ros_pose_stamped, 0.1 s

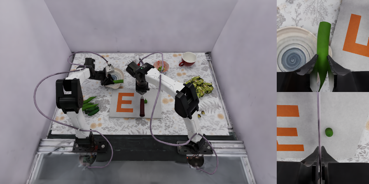R 307 1 117, 31 -1 -95, 0 -100 1, 2. L 412 199 88, 24 -80 -54, -97 -26 -4, 16. Camera -198 2 934, 53 2 -85, 2 -100 -2
right_pose: {position: {x: 0.3074, y: 0.0010, z: 0.1172}, orientation: {x: 0.987, y: 0.004, z: 0.158, w: 0.007}}
right_gripper: {position: 0.0022}
left_pose: {position: {x: 0.4124, y: 0.1993, z: 0.0883}, orientation: {x: 0.690, y: -0.544, z: 0.390, w: 0.275}}
left_gripper: {position: 0.0158}

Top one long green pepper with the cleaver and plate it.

right_pose: {position: {x: 0.3073, y: 0.0020, z: 0.1144}, orientation: {x: 0.988, y: 0.003, z: 0.156, w: 0.009}}
right_gripper: {position: 0.0000}
left_pose: {position: {x: 0.4496, y: 0.2143, z: 0.0902}, orientation: {x: 0.696, y: -0.532, z: 0.400, w: 0.269}}
left_gripper: {position: 0.0000}
